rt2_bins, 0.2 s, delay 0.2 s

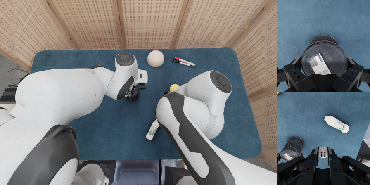R 345 -59 223, -5 34 -94, -99 -13 0, 17. L 477 101 84, 1 -1 -100, -99 -13 -1, 85. Camera 181 18 880, 34 5 -94, 11 -99 -1

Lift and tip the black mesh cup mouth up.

0 128 128 128 128 128 128 255 128 128 128 128 128 128 0
